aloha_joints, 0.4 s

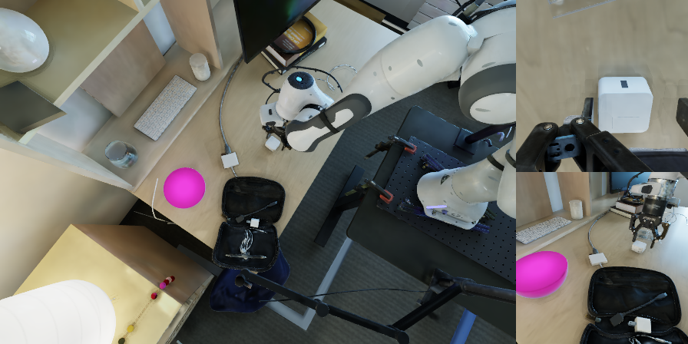R joints -1 40 10 -117 14 159 -88, 580 115 31, 1 21 -98, -99 15 2, 71. Camera 476 444 967, 11 -20 -97, -86 -52 1
[-0.013, 0.697, 0.166, -2.041, 0.236, 2.774, -1.535, 0.82]

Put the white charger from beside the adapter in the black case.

[0.000, 0.729, 0.160, -2.013, 0.228, 2.795, -1.537, 0.14]
